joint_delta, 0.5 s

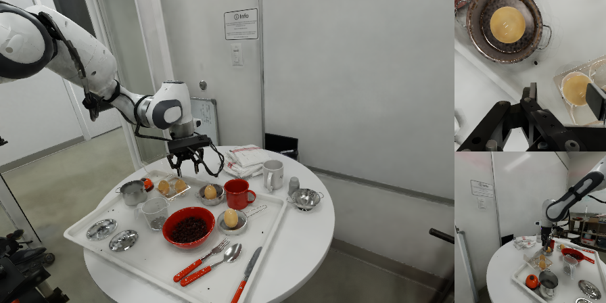R joints 11 54 -7 -82 10 136 -50, 712 77 112, 0 3 -100, -77 63 2, 53. Camera 149 -517 598, 72 52 -46, 54 -84 -9

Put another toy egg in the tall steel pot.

R538453524424449527420501
